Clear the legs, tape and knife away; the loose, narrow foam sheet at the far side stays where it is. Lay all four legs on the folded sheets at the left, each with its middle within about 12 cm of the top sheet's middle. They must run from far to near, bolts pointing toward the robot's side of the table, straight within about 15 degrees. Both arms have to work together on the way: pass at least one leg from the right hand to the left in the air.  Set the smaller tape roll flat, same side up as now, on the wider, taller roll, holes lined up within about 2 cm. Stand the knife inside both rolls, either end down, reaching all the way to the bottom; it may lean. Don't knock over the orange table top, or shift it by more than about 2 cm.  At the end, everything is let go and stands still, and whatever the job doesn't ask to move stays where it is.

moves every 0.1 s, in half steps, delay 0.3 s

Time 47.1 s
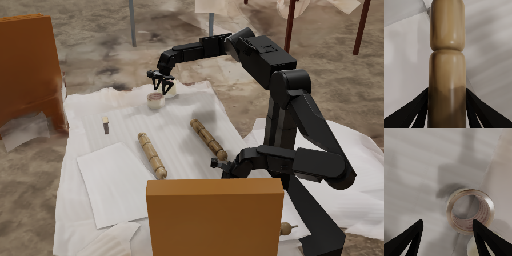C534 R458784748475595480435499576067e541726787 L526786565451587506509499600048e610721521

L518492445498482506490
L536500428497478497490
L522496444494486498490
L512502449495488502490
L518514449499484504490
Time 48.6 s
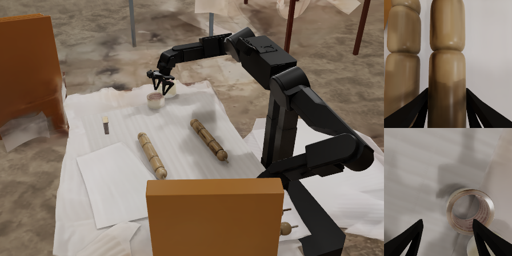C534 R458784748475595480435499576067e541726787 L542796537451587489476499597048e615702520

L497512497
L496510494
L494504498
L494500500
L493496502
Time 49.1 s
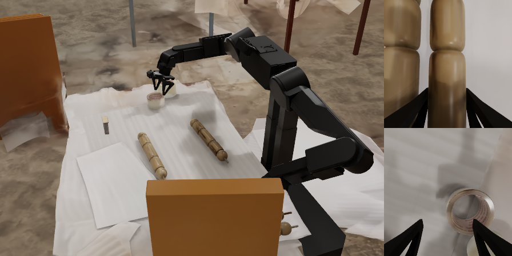C534 R458784748475595480435499576067e541726787 L543800536452587488475500597048e616705520

L494496500
L493496502
L493496502
L495496502
hold
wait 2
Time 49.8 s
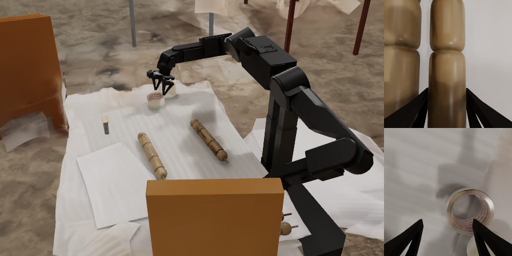C534 R458784748475595480435499576067e541726787 L543801535452587488475500597048e616706520

L498500499500498500514
L500500500500498500510
L501502503501500498510
hold
hold
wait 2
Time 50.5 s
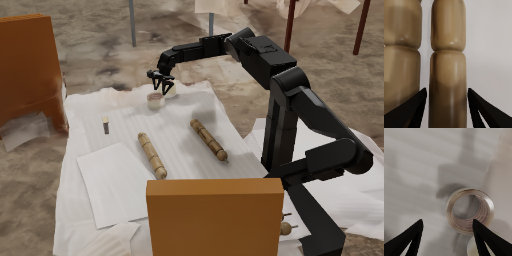C534 R458784748475595480435499576067e541726787 L543801535452587487475500597057e616705520

L497452501
L497406501
L476402521495514502500
L462438540494522500500
L454470570508518503500
L447476566504520506500
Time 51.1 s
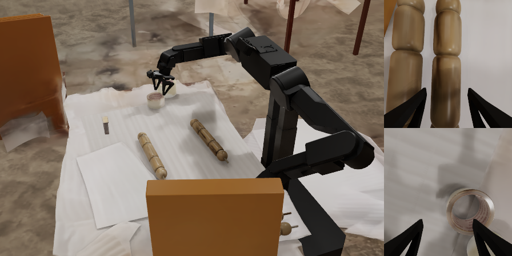C534 R458784748475595480435499576067e541726787 L542791536452587487475500597057e614699519

L443480558502522507500
L444490563505520504500
L462492540503512503500
L466498541503514503500
L464504549501520498500
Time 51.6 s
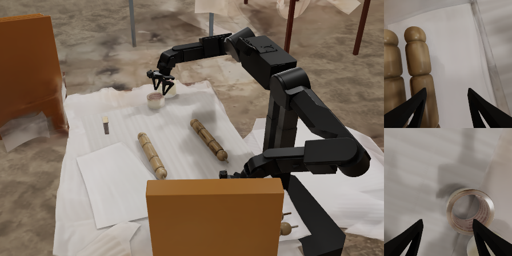C534 R458784748475595480435499576067e541726787 L531785549451587496493501600057e615708520

L445500559501520503500
L464506540501512503500
L471508534502512501500
L465512538499516497500
L446506549500518500500e451568519
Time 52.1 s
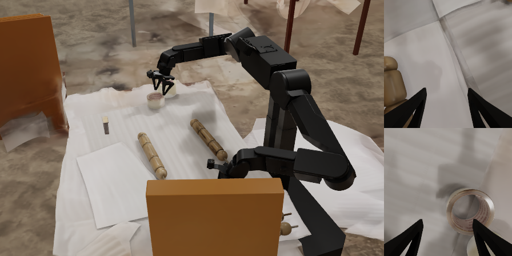C534 R458784748475595480435499576067e541726787 L522783560450586504508500600057e611723522

L465508538503512499500
L466508530500512500500
L464512536497518497500
L447510547500518500500
L466510537502512501500
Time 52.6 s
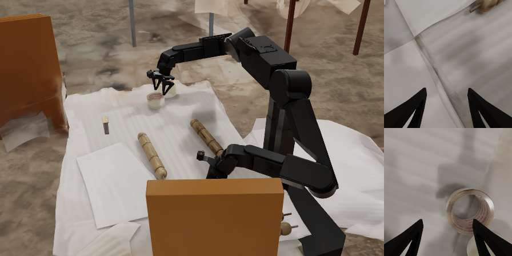C534 R458784748475595480435499576067e541726787 L513784573450586513524499597057e601738526

L468510529499512497500
L461512537497516497500
L445508548500518500500
L466510537501512498500
L469512527499512497500
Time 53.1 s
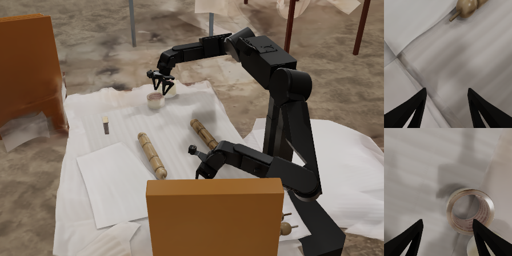C534 R458784748475595480435499576067e541726787 L504785583453586519538500593057e591744529

L461512537499518497500
L446510549498518499500
L464508536501512498500
L468512531499512497500
L461514537497516497500
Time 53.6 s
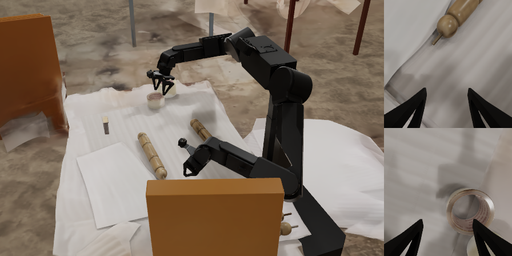C534 R458784748475595480435499576067e541726787 L494786595456586527552500585057e577750533

L448512550499518497500
L465508538501512498500
L467512528499512497500
L463514538499518497500
L447512547499518497500
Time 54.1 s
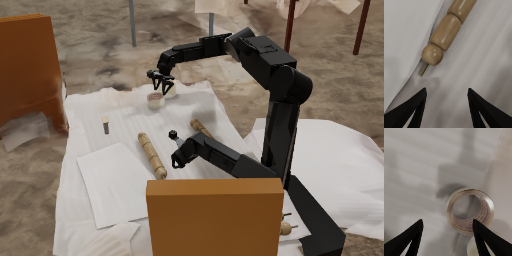C534 R458784748475595480435499576067e541726787 L485786606460586532564501577057e563753538

L465508538501512496500
L467512533499510496500
L463514538499516496500
L447514547499518496500
L461508537501512498500
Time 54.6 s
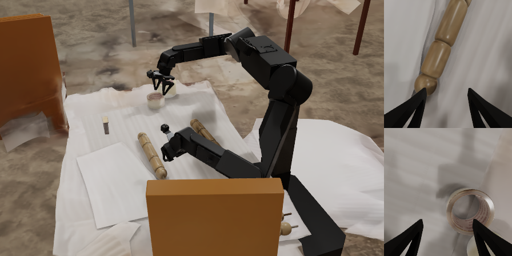C534 R458784748475595480435499576067e541726787 L475787617465586538575501566057e549753546

L466512530499512497500
L463516538499516496500
L449514537498514495500
L463506538499512497500
L472510524499508497500
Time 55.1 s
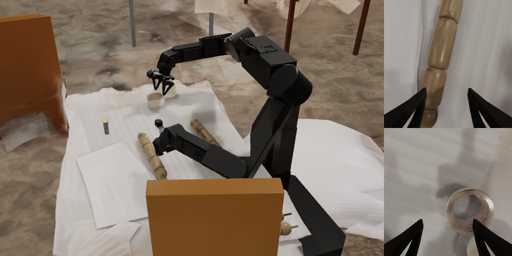C534 R458784748475595480435499576067e541726787 L467789628472586543584501554057e537750553

L477514517499508496500
L473514511498506495500
L476506519499506497500
L482506515501504498500
L487510506499504497500
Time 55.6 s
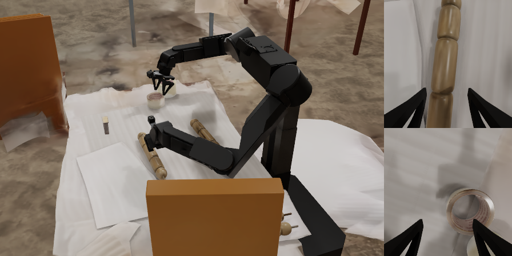C534 R458784748475595480435499576067e541726787 L459789636477586545589501545057e527747561

L489510502
L487506506499502497500
L488506509501504498500
L487506506498504499500
L492506499
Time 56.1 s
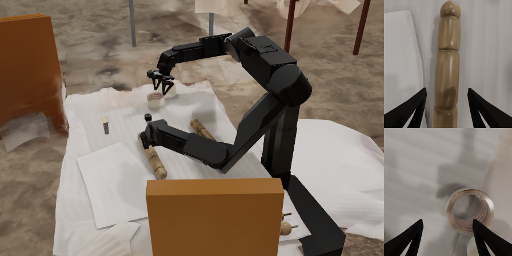C534 R458784748475595480435499576067e541726787 L455790641480586547592500540057e522744566

L495504496
L498506495
L498506495
L499506496
L499504497
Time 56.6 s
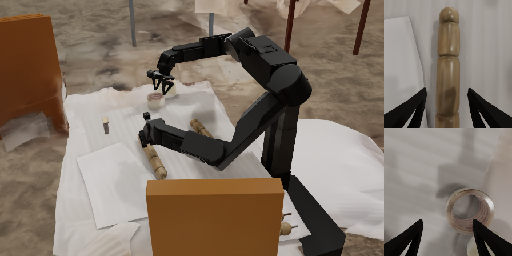C534 R458784748475595480435499576067e541726787 L454790643481586547593500537057e519743568

hold
hold
hold
hold
hold
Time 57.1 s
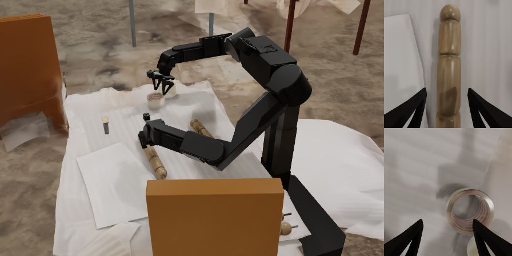C534 R458784748475595480435499576067e541726787 L454790642481586547593500537057e519743568

L500522500500500500513
L499540502500500500513
L503552499499500497508
L504534499
L509532499
L508534501
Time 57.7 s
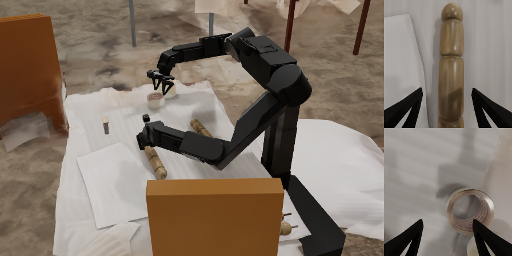C534 R458784748475595480435499576067e541726787 L452793643480586548593501537069e519743569

L510536501
L510532501
L508528501
L508528503
L509528503
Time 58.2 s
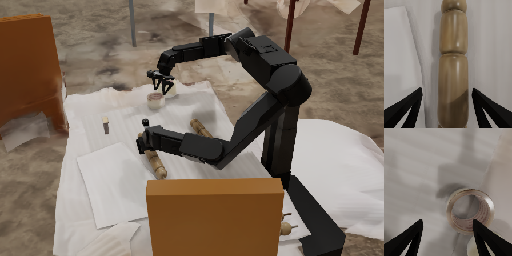C534 R458784748475595480435499576067e541726787 L452798642480586547593501537069e519743571

L510528501
L510522501
L508516501
L508512501
L510512501
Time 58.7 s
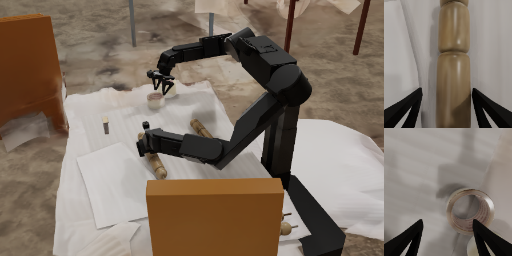C534 R458784748475595480435499576067e541726787 L452802643480586547593501537069e519744572

L508512501
L508512501
L506508500
L504504499
hold
hold
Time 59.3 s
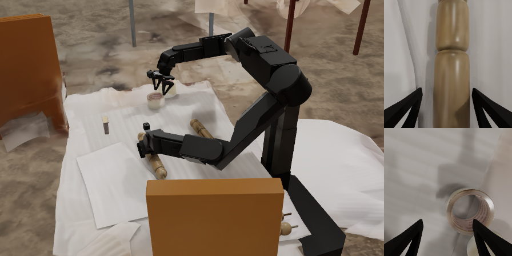C534 R458784748475595480435499576067e541726787 L452803643481586547593500537069e519745572

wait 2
L499500497500502500460
L500500500500502500460
L497500497500500500460
L497500497500500500460
L497500497498500499460
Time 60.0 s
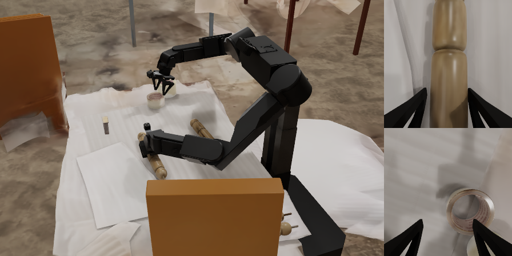C534 R458784748475595480435499576067e541726787 L453804643482586548593500536056e519745572

L497500497498498499460
L502456494
L508412490500496500490
L531398473502488505490
L542396449507476509490
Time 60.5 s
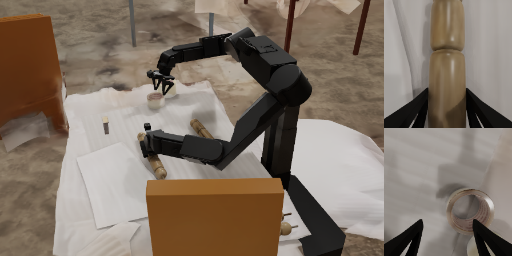C534 R458784748475595480435499576067e541726787 L453804643482586548593500536048e519745572

L559426447508478507490
L565454462508484507490
L560462468508484507490
L533460484506492506490
L533462480506492506490
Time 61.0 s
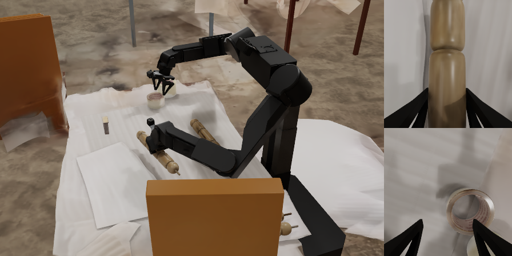C534 R458784748475595480435499576067e541726787 L462790630475589539584500554048e530747558

L534466459504480508490
L552468449504478508490
L541482468501490504490
L535476474502490505490
L534470463504482508490
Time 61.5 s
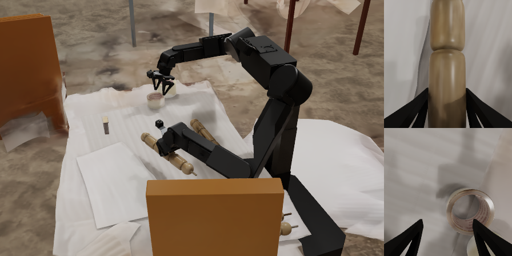C534 R458784748475595480435499576067e541726787 L472787622468587537575499566048e543752550

L550468456504480508490
L539482463501488504490e544486465
L534480470502488505490e541484468
L535472462502484507490
L552470457502482507490
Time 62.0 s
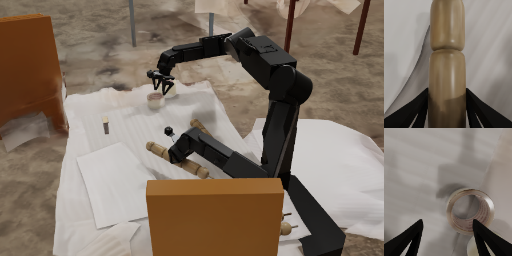C534 R458784748475595480435499576067e541726787 L481786612463587532564499577048e556754543

L537480467501488504490
L536480470501488504490
L537476462502482507490
L548470455503480510490
L537480462501488504490
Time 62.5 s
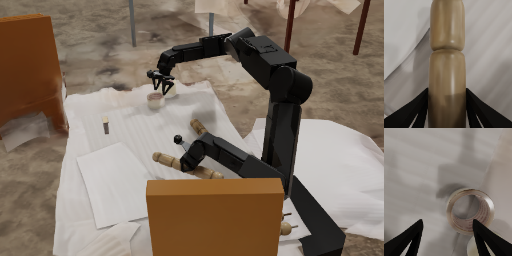C534 R458784748475595480435499576067e541726787 L493788601460588525551498586048e570752536

L533478467501488504490
L535474462502482507490
L548472455501480509490
L538482465497488503490
L530476468498488506490
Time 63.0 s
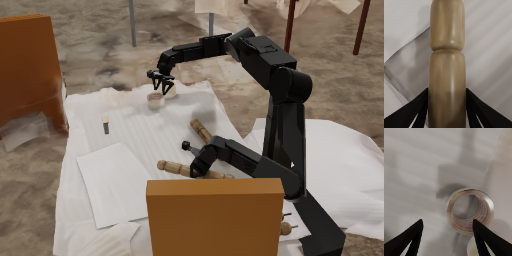C534 R458784748475595480435499576067e541726787 L501787591456588519536498593048e582749532

L533472461501482509490
L549474452500480506490
L538484465499488502490
L529478472501488504490
L536476464502482507490
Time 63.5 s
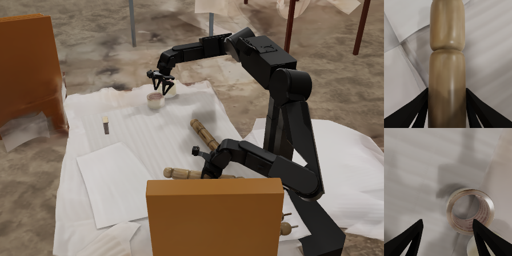C534 R458784748475595480435499576067e541726787 L511786580452587510519499598048e595744529

L550478454501480504490
L537484469500490500490
L527482471501490504490
L532484463501482509490
L554492449497478501490
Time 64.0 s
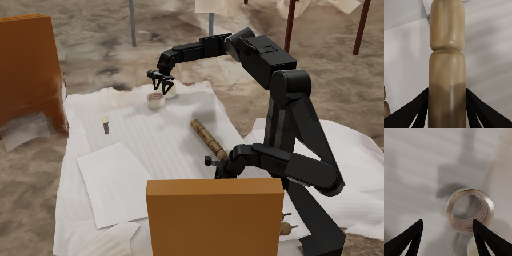C534 R458784748475595480435499576067e541726787 L522787569452588501503500600048e607735526

L533492472498490499490
L521492478501490504490
L524500468502484507490
L543514456498482499490
L530510468498490499490e525478502
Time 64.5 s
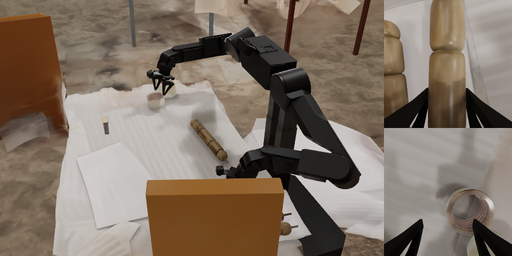C534 R458784748475595480435499576067e541726787 L531788559452587494488500599048e615725524

L507512479497494501490e519502507
L500518487
L498520495
L501520498501498503490
L498514499
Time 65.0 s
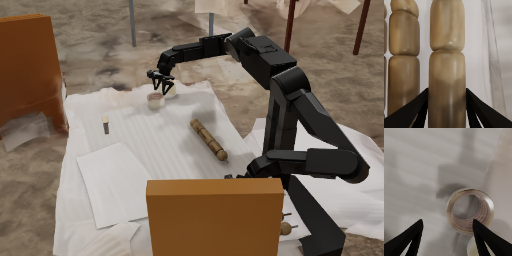C534 R458784748475595480435499576067e541726787 L538793553454588489477500597048e620721524

L499512502
L497510501
L497510503501498503490
L499510504
L498508506
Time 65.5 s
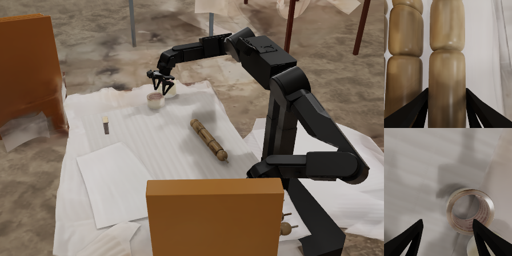C534 R458784748475595480435499576067e541726787 L538798550452587487476501597048e621724525

hold
L497496503
L495494507
L495494507
L495494507
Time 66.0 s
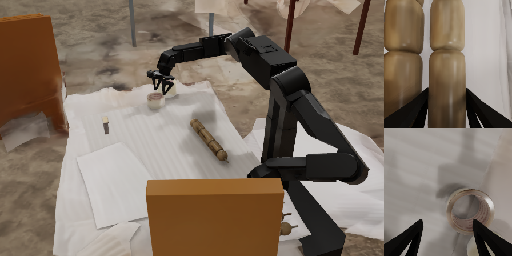C534 R458784748475595480435499576067e541726787 L538801549453587487474501597048e621725526

L495494507
L497496508
L497496508
L497496508
L498496506
L499498504
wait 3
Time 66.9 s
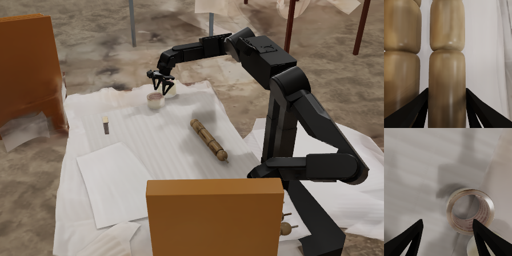C534 R458784748475595480435499576067e541726787 L538801550452587488475500597048e621726526

L498498499499500502514
L498498499500500500510
L500498500500500500510
L501502496
L502502494
L502502494
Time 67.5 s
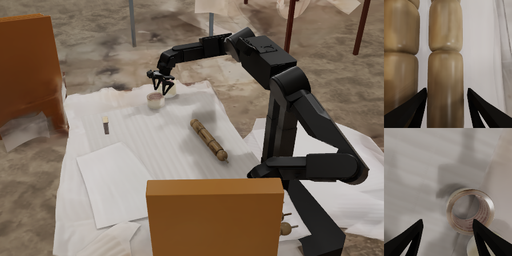C534 R458784748475595480435499576067e541726787 L538800551451586488475499597056e622726526

L502502494
L499454496
L498406499
L477406528499514502500
L458438551499524504500
L447466566502522505500
L467482552505514504500
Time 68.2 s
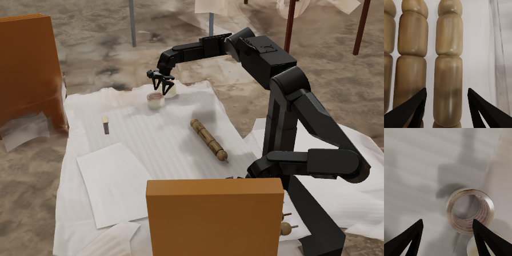C534 R458784748475595480435499576067e541726787 L538791550453587487475500597057e621721525

L465492549505516504500
L462498554503520499500
L443496565503522503500e455578518
L460500547503516503500e469558515
L464506540502512501500
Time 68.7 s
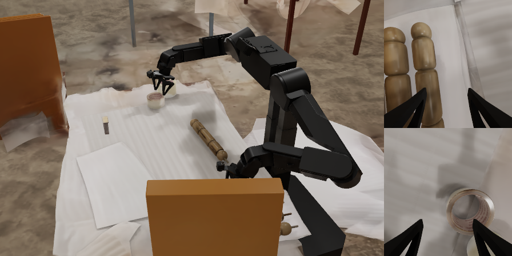C534 R458784748475595480435499576067e541726787 L530784561451587495491501600057e615726524

L460510545499518497500
L445506559502522501500
L463508544502514501500
L468508542500514500500
L470510553499520497500
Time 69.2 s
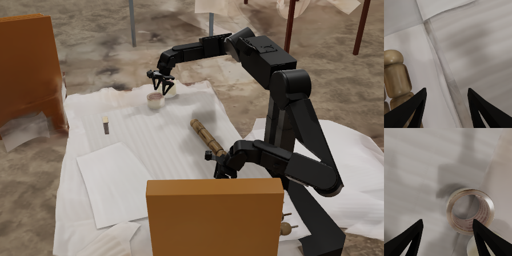C534 R458784748475595480435499576067e541726787 L519783574450587504508500600057e606740528

L458508570502524501500
L472508549502516501500
L479510548500516500500
L483510560498520499500
L476508579502524501500
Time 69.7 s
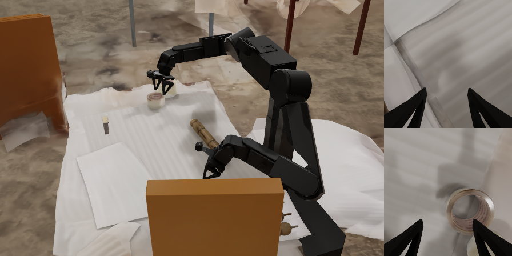C534 R458784748475595480435499576067e541726787 L512784586451586512523500597057e595749531

L484506556500518500500
L489508549498516499500
L491508561498520499500
L490508581503524499500
L492506557501516498500
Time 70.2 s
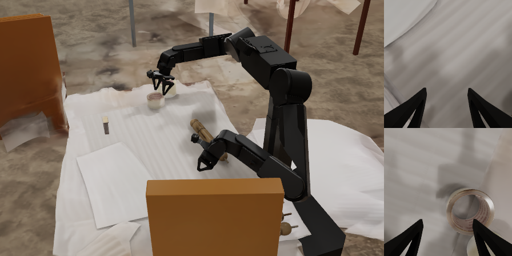C534 R458784748475595480435499576067e541726787 L508785601453586520539500592057e584756537

L496508552498514499500
L499508563497520501500e449506518
L502508584502524501500e436510526
L499504555500518500500
L502508554498516499500
